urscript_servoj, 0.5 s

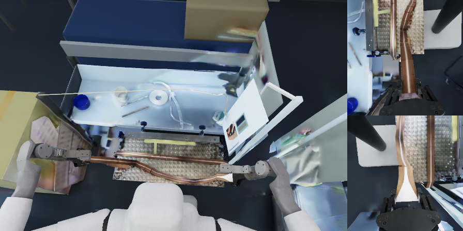R joints 37 115 -42 -125 40 11 70, 240 -310 183, 2 36 -93, 100 0 2, 47. L joints -46 119 46 -110 -43 -2 -80, 269 407 233, 16 -39 -91, -99 -7 -14, 31. Camera 36 -34 1229, 46 3 -89, 7 -100 1
servoj([0.6418, 2.0129, -0.7274, -2.1848, 0.6915, 0.1932, 1.2220]) # right
rq_move(90) # right
servoj([-0.7975, 2.0832, 0.7975, -1.9113, -0.7557, -0.0412, -1.3900]) # left
rq_move(144) # left

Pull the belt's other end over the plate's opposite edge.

servoj([0.6397, 2.0277, -0.7471, -2.1608, 0.6734, 0.1584, 1.2275]) # right
rq_move(128) # right
servoj([-0.6268, 2.1611, 0.6690, -1.8037, -0.6923, -0.1280, -1.3903]) # left
rq_move(183) # left
